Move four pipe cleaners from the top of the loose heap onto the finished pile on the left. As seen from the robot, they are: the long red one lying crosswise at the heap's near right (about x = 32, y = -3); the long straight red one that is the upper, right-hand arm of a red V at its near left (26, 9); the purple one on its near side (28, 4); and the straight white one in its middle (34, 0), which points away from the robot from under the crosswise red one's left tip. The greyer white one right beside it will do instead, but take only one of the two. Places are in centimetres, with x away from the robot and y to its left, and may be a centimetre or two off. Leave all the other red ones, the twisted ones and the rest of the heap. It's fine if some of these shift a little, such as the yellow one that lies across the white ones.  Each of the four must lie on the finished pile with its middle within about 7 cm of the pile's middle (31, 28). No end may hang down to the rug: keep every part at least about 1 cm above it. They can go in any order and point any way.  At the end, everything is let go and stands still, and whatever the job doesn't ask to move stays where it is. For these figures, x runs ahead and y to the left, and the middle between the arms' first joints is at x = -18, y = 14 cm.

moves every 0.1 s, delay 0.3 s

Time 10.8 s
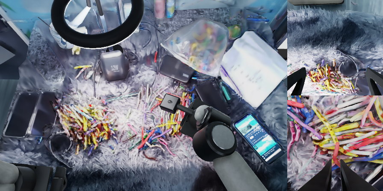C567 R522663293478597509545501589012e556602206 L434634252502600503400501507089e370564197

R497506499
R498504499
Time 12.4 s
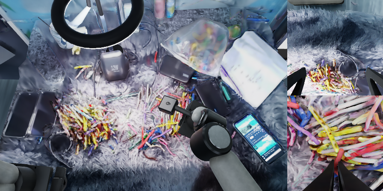C567 R520665293478597510545501589005e555604206 L434634252502600503400501507089e370564197

R502490500
R501495500
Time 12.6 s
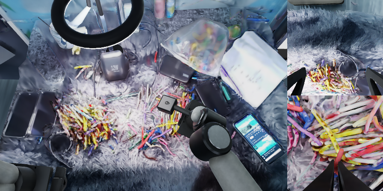C567 R520664293478597510545501589005e555603206 L434634252502600503400501507089e370564197

R501497499
R501497499
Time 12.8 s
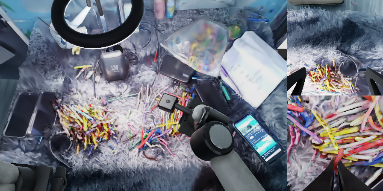C567 R521662294478597510545500589005e556602206 L434634252502600503400501507089e370564197

R500497499
R501497499
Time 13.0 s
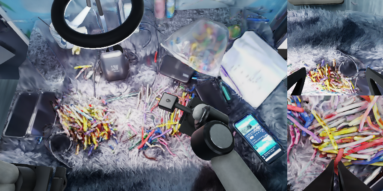C567 R521662294478597510545500589005e556602206 L434634252502600503400501507089e370564197

R500498500
hold
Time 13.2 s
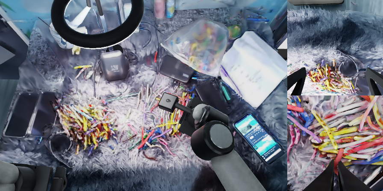C567 R521662294478597510545501589005e556602206 L434634252502600503400501507089e370564197

hold
hold
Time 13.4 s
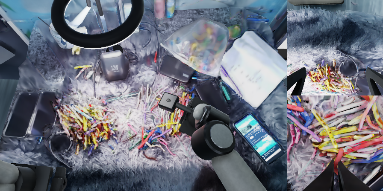C567 R521661294478597510545500589005e556602206 L434634252502600503400501507089e370564197

hold
hold
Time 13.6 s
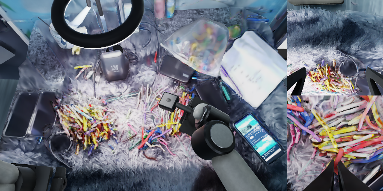C567 R521661294478597510545501589005e556602206 L434634252502600503400501507089e370564197

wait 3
R499491500
R498482500
R479472503503494497496
R462470505504489494496
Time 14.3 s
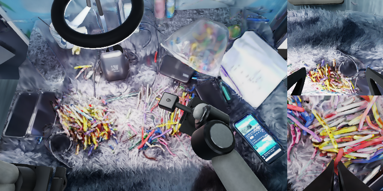C567 R521660293478597509545502589005e556601207 L434634252502600503400501507089e370564197

R442479507505484493496
R433486512506483492496
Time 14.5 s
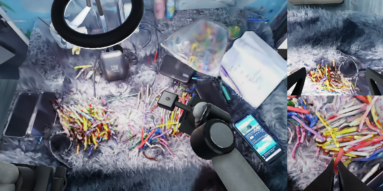C567 R519656293480598509543501590005e556599209 L434634252502600503400501507089e370564197

R429493510506481491496
R428494509506480491496
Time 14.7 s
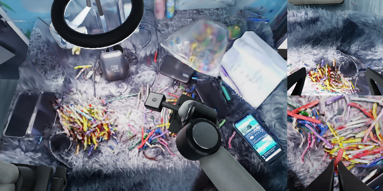C567 R504652294485598509530495595005e552595215 L434634252502600503400501507089e370564197

R427492511506478491496e452482529
R426493511506477491496e447481526
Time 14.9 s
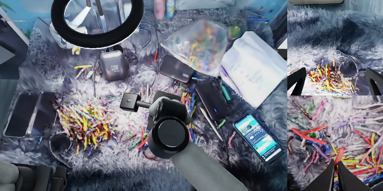C567 R494652295490599509520493598005e546594220 L434634252502600503400501507089e370564197

R425491512507478492496
R423492511508478492496
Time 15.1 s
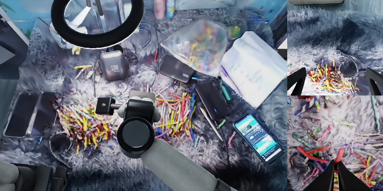C567 R478652297497599510501490599005e534590227 L434634252502600503400501507089e370564197

R425495508507479492496
R426495506506480493496
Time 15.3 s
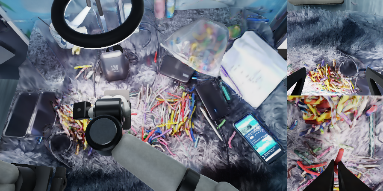C567 R468652299501599512489488599005e526588230 L434634252502600503400501507089e370564197

R439501505505484495496
R449507503504487496496
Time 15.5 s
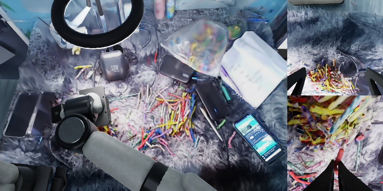C567 R454652301505599516474486596005e514585233 L434634252502600503400501507089e370564197

R470512501503492498496
R483514498501497501496
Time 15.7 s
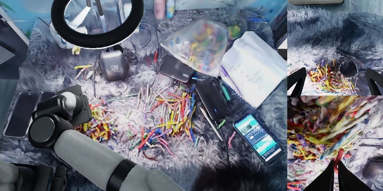C567 R442652303509598520462485591005e501582233 L434634252502600503400501507089e370564197

R492508500
R498505500
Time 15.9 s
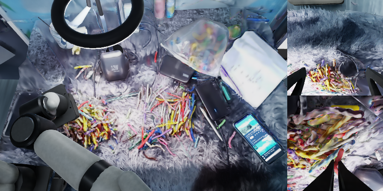C567 R435655303509597523456484588005e492581232 L434634252502600503400501507089e370564197

R497501501
R498500501
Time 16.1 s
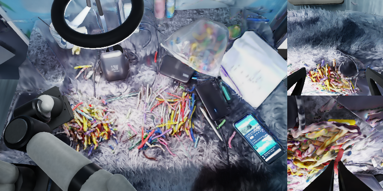C567 R435656303509597522457484589005e491581231 L434634252502600503400501507089e370564197

hold
R498501500
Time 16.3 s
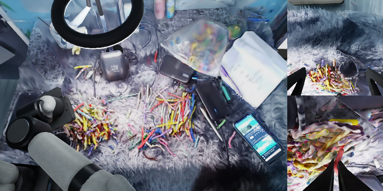C567 R435657303510597522457484589005e491581231 L434634252502600503400501507089e370564197

R497500500
hold
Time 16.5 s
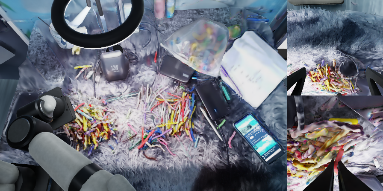C567 R435657304509597523457484589005e491581231 L434634252502600503400501507089e370564197

hold
hold
